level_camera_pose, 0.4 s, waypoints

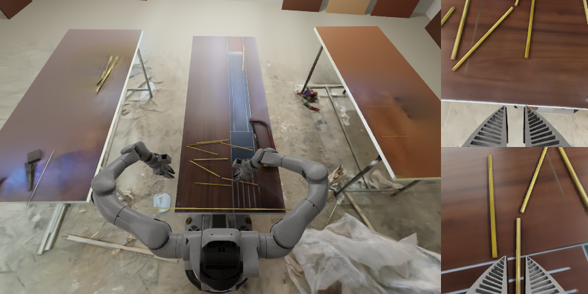R 116 1340 686, -40 91 7, 19 0 98, 24. L -281 1303 688, 42 91 3, 8 -1 -100, 25. Camera 1380, 1 82 57, 100 -2 0
R529835422460591507519500598024 L430826422542591503508499400025

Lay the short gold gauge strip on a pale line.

R531836422460591508520500598026 L430826422542591503508499400026
